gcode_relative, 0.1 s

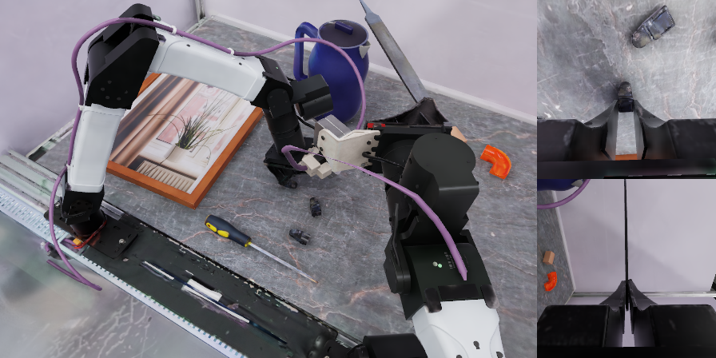R 262 -198 342, 90 44 0, 0 0 100, 4. L 292 11 25, -1 -32 -95, -100 0 1, 18. Camera -205 -227 716, 54 31 -78, 50 -87 0

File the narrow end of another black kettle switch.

T1 G91 G1 X0.0 Y0.0 Z0.0 A0.0 B0.0 C0.0 S0.0
T2 G91 G1 X0.0 Y-0.1 Z-0.7 A0.1 B0.1 C-0.2 S44.0
